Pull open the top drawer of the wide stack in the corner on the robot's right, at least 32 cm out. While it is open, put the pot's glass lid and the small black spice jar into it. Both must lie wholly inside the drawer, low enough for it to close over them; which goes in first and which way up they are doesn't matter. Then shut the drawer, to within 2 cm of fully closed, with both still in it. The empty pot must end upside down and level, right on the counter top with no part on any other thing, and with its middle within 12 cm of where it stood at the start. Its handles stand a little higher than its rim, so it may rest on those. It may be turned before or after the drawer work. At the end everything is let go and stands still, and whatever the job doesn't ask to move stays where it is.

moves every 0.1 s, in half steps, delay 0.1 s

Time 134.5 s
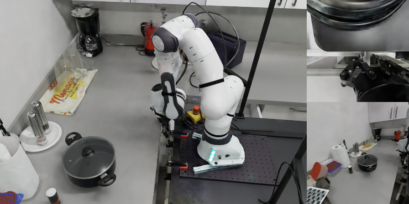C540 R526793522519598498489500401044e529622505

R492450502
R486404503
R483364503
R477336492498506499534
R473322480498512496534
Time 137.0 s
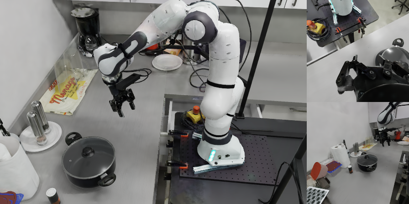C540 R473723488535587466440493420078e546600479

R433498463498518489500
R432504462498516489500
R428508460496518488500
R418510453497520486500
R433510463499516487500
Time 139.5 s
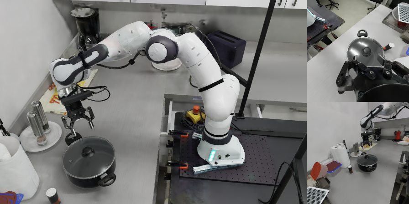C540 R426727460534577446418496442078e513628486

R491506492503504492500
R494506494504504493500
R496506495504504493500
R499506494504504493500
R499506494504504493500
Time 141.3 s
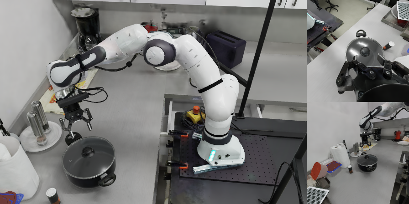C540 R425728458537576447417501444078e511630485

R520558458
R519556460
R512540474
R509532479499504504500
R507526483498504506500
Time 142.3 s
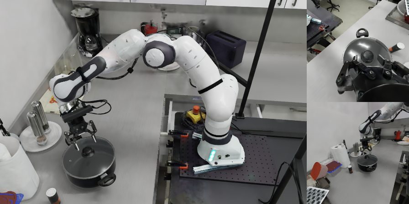C540 R430740450539576448418503443078e510631483

R504518479496504507500
R503514481496504507500
R501510484496504507500
R500506486496502507500
R497504486496502507500
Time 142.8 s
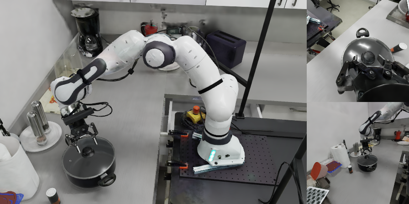C540 R431742449539576448418503443078e510631482

R497504486496502507500
R499502490497502505500
R502500494
R503496499499502502460
R503492502499500502460
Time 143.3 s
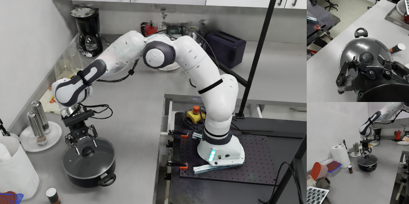C540 R431744447536576447417500444075e510630482

R502492504500500500460
R502492504500500500460
R503496502500500500460
R503500502500500500460
R502500501500500500460
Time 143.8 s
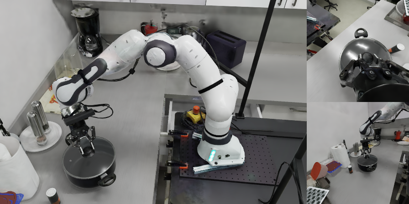C540 R431743447536577447417500444047e511629482

R502500501500500500460
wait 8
R500470500
R500442500
R515410522500496500490
R530382541501492498490
R547396562499486497490
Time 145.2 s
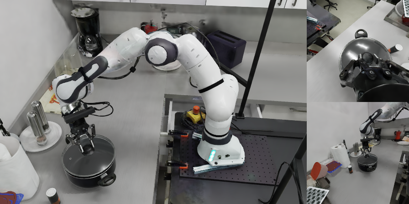C540 R432736449536577447418499443047e513626483

R559422575499484497490
R566452582502480497490
R553476561502484497490
R552482559502484497490
R551480560502482497490
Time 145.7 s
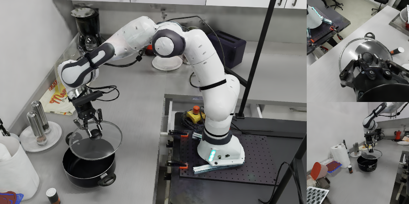C540 R441728463539577449422498437047e520619485

R556474571502480497490
R545472559502484497490
R546470564502484497490
R549468568502482497490
R556468575502480497490
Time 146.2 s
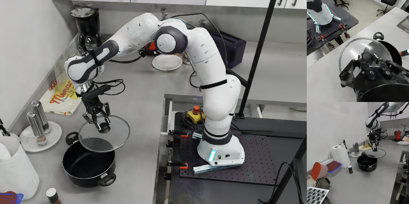C540 R449728474544577453428498430047e523617487

R544470560502484497490
R545470563502484497490
R550472566502482497490
R556472575504480498490
R544472560504484498490
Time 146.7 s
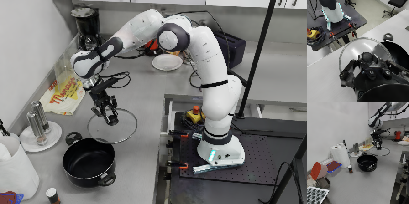C540 R458727487548577458435498424047e527615489

R545472563505484496490
R549470568503482495490
R554472579503480495490
R542472564503484495490
R542474566505484496490
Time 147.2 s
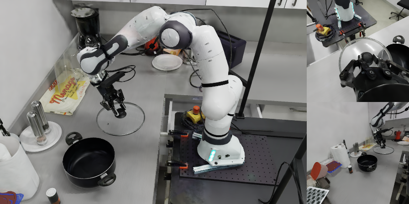C540 R467726499552577463442499418047e530613490

R546474569505482496490
R552472577505480496490
R542472564505484496490
R542472566505486496490
R546474571506484494490
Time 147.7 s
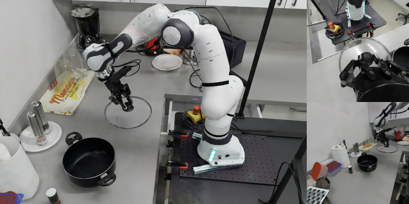C540 R475726511555577468449500414047e532611491

R552476580506480494490
R541476565506484494490
R540476567507484497490
R542478571507484497490
R547478581509482497490
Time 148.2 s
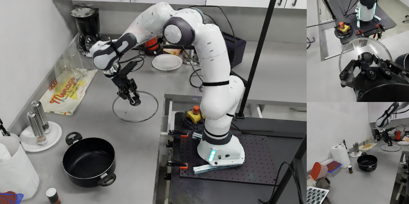C540 R485726522559577474457502410047e535610493

R536480569508484498490
R534484573510484499490
R535486578510482499490
R541488587510480499490
R532486571510484499490
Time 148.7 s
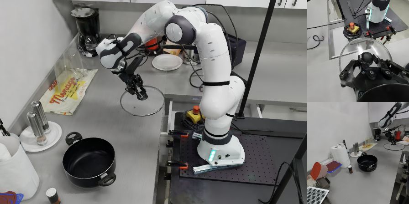C540 R494726534562576482466505406047e537609494

R532486574510484499490
R534484580512482501490
R540486589513480499490
R530484575510484499490
R533484577510484499490
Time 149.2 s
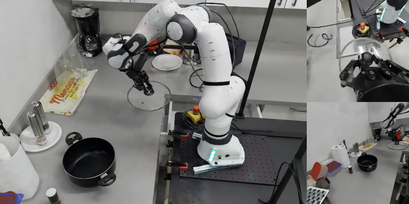C540 R502727546564576489474508404047e540608495

R534484583510482499490
R540484591513480499490
R530482575512484501490
R535488574514488500490
R540492574519490500490
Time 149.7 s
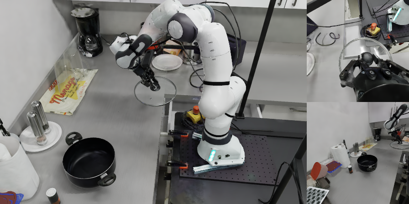C540 R511729558564576496481511402047e542608496

R550496581522490500490
R538492566520492499490
R543500558524498499490
R548510551531504501490
R555518551537508503490
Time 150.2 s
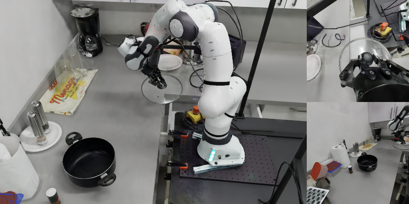C540 R521733567564576504483520404047e544607497

R565524547539512502490
R568524545537516503490
R570524544537516503490
R547510541529512503490
R545514537528512504490
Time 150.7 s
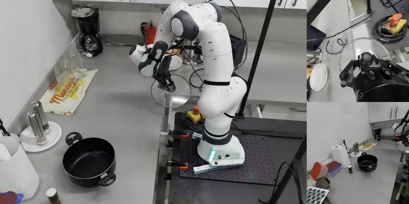C540 R536743571564576510473535410047e547607499

R546518535530512505490
R551524536530512505490
R559532530524512504490
R561538524517514504490
R551534524513512502490
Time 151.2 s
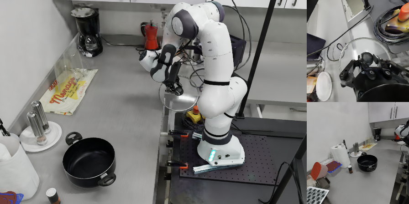C540 R548750571563577512463543417047e548607501

R547540516507510500490
R544546510501510498490
R537542510499508497490
R534550503492506497490
R532554495484504499490
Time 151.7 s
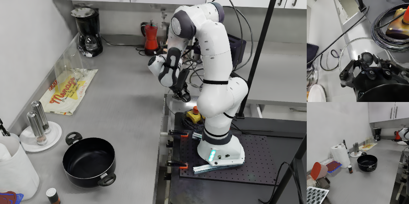C540 R559760566563577505458539418047e548610506

R527550496481502500490
R525556495471500497490
R525560495462496496490
R528568512457492496490
R534576528457488496490
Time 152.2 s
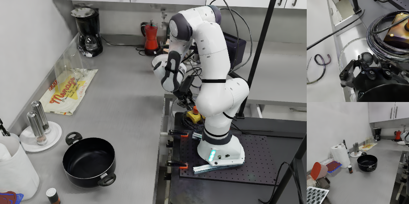C540 R566772557562577488457520412047e547617514

R530560539468490493490
R530562549474488492490
R531566554478486493490
R527560554481486492490
R530570553483486496490
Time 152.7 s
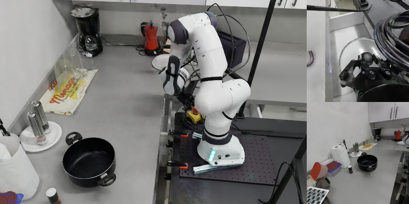C540 R573784559563574478464504407047e547628524

R531578551487484498490
R526574551490484501490
R527584549496482502490
R529586550501480503490
R529582550503478502490
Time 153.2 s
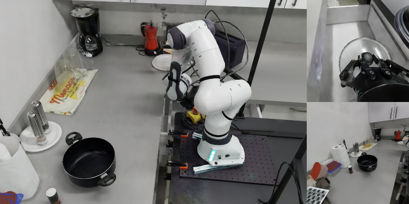C540 R578798561562575477470495405047e547639531

R530572549507480500490
R528560548508484498490
R524550547511486498490
R520540547512488496490
R516532544512490496490
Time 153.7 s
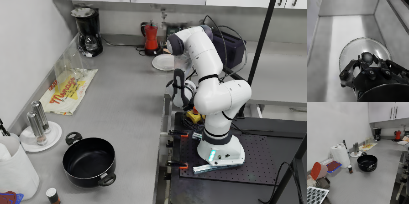C540 R583809562561577482477496403047e547648535

R510522543511492495490
R507518543509492494490
R506518542509492494490
R506520542509494494490
R505524539510494492490
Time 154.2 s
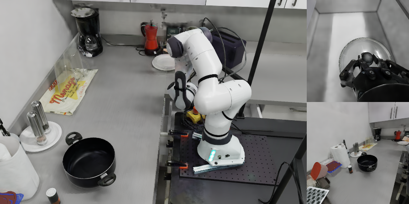C540 R584812562560578484478496402047e547651536

R506522538510494492490
R506516538507494493490
R505510539507494493490
R505508539507492493490
R506508538507492493490
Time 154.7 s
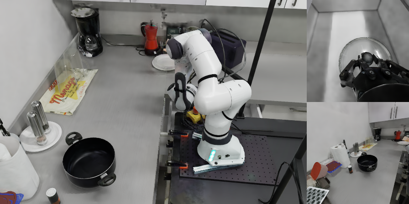C540 R584814563560578484478497402047e546653537

R505508537507492493490
R503506531506494494490
R503504521503496495490
R501502510
R502500504
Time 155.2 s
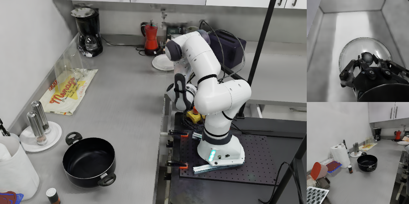C540 R584815567563577488482500402047e545655537

hold
hold
hold
hold
hold
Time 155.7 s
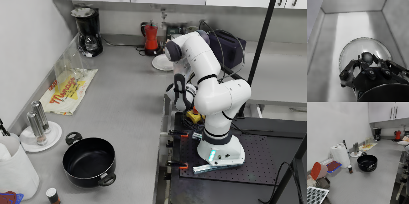C540 R584815567563577489482500402047e545655536

R501500498500502500524
R499500497500502500524
R499500497500502500524
R498502496500500500517
R498502496499500502508
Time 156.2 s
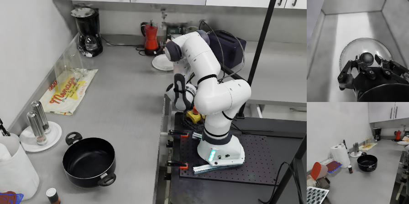C540 R585815568564576488481501402071e545655536

R498502496
R498502496
R498502496
R498502496
R497502498
R497500498
R497500498
R484474499
R471448500
R447410504499498504500
R431374502500496507500
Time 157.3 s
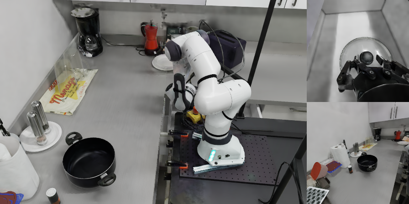C540 R582813569563577489481501402071e545651535

R412354499500494514500
R402344495500492519500
R399344486499492523500
R401348480498492525500
R404352470498494525500
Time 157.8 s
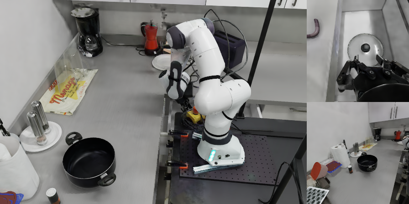C540 R563790573553584495487503401071e547631526

R407354463498496525500
R411356453496498524500
R414358445496498524500
R417358440496500524500
R419358437499500523500
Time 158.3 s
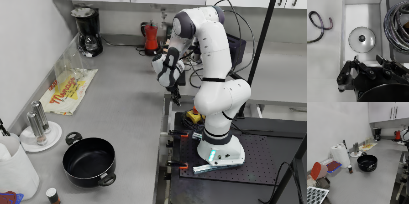C540 R542767569540592497490502401071e553613511

R422362434499500523500
R421364431499500523500
R419376420498500521500
R414386412498500518500
R421412409498500513500
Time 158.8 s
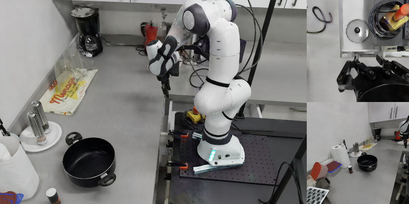C540 R524745559527596498489501401071e559600494

R427434411498500511500
R436450415497500508500
R458466434498502506500
R458476434
R456482428
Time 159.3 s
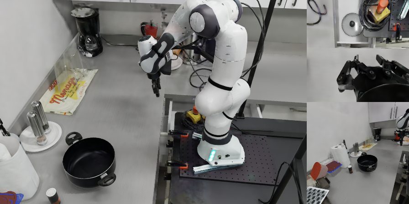C540 R511736547522598499492501400071e561596483

R446484419
R457484431
R456486428
R455488427
R450490419499506502500
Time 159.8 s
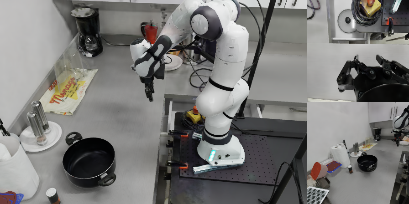C540 R502736536521598499492501400071e560596479

R460490430
R458492429
R458492426
R450492419
R459494432
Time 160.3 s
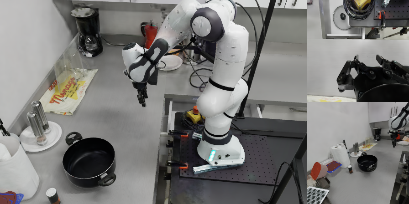C540 R492736523521598500491501400071e558596477

R454494431
R451496429
R443496424496504499500
R451498436496504499500
R448498434496504499500
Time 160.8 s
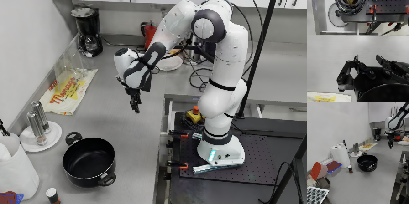C540 R484736511520598500492502400071e556596475

R444500432494506498500
R435500424494506498500
R447500436495504497500
R443502434495504497500
R443502431495504497500
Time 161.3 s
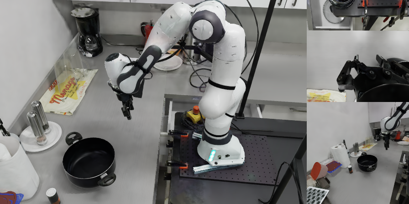C540 R475736500520598500492502400071e552597475

R435502424497506498500
R448502437497504498500
R447502436497504498500
R445502435498504496500
R438502428498504496500
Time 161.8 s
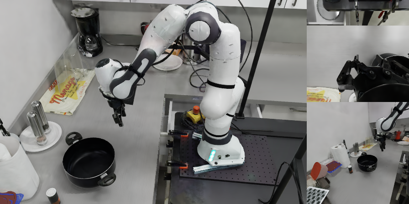C540 R465737488519598499491501400071e547599476

R447502439
R445502438
R443502438
R437504432
R448504444
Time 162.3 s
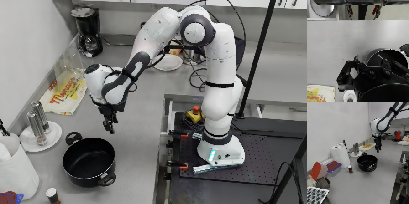C540 R456737476519598498490500400071e540602477

R446504440
R444504439
R436504429
R448504441
R447506439
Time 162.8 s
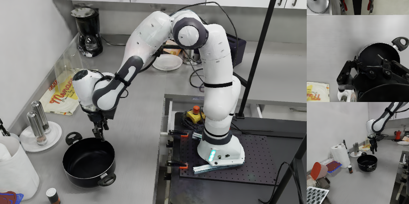C540 R446737464519598498490500400071e533606476

R443508438501500496500
R436508429
R448506441
R446508440501498496500
R443508438
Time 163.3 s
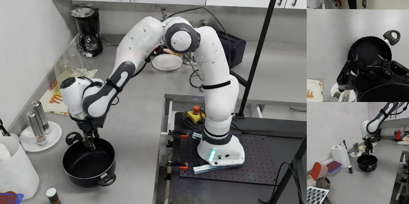C540 R437738453519598498491499400071e526611475

R435508431501496498500
R448508441
R447510439
R444510436502496497500
R435510431502496497500
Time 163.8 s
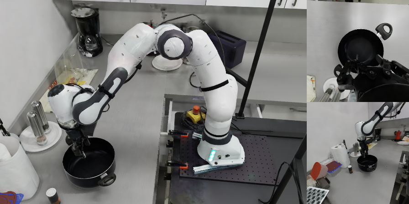C540 R428739442518598498494499400071e518617472

R447510443
R443514441502496497500
R440516439502494497500
R434516433504492498500
R445514445504494498500
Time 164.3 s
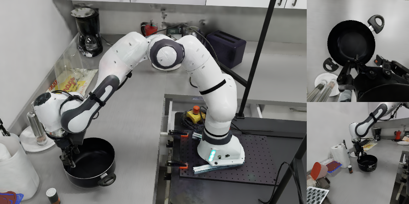C540 R418739430518598498499498400071e511626467

R443516441504494498500
R440516439504494498500
R433516434503492499500
R444514444503494499500
R448516449503494499500
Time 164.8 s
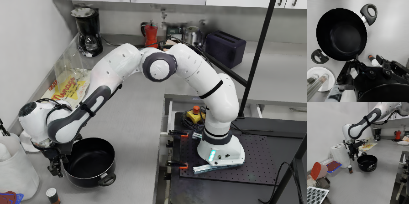C540 R409741418517599499504499400071e504636461

R452514456504494498500
R456512461504494498500
R461512465503494499500
R466512468503492499500
R473510475503492499500
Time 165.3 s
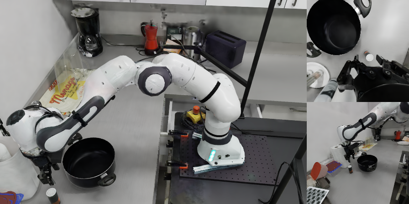C540 R403742411517599500506499400071e500646455

R477510480503494499500
R481508482503494499500
R482508483504494498500
R483506482504494498500
R483506482503494499500
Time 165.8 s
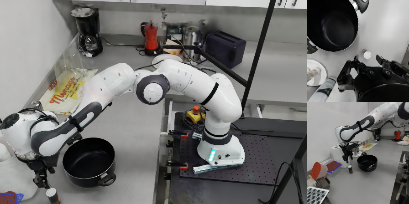C540 R399742408517599500507499400071e499652451

R488508485503494499500
R494508491503494499500
R496506495
R499504497
hold
